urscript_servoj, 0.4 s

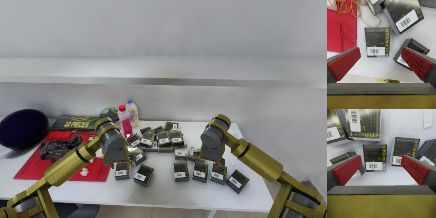R joints -60 96 -141 84 13 -105 -111, 502 -210 84, 14 -4 -99, -28 -96 0, 83. L joints -117 -95 140 -90 -10 106 -59, 491 216 83, 15 2 -99, 13 -99 0, 83. Torso joints 375. Base. Camera 60 -3 805, 78 2 -63, 1 -100 -1
servoj([-1.0410, 1.6762, -2.4677, 1.4707, 0.2200, -1.8250, -1.9340]) # right
rq_move(0) # right
servoj([-2.0397, -1.6571, 2.4434, -1.5704, -0.1803, 1.8508, -1.0378]) # left
rq_move(0) # left
set_torso([0.375])
set_base([0.000, 0.000, 0.0000])

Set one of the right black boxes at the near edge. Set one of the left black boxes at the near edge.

set_base([0.007, 0.000, 0.0000])
